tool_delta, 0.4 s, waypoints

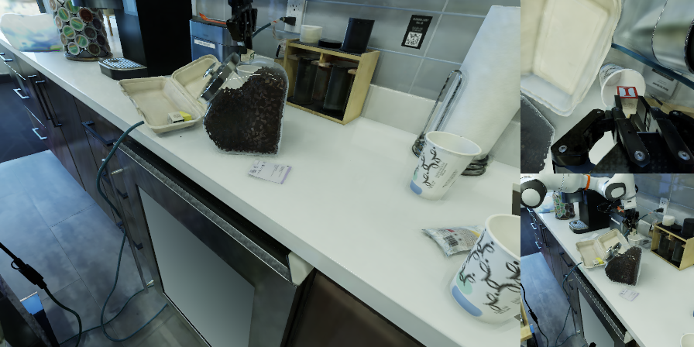R -32 128 833, 15 97 17, 41 -22 89, 28. Camera 303, 5 57 82, 100 -8 0

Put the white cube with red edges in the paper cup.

R495506532502498503472
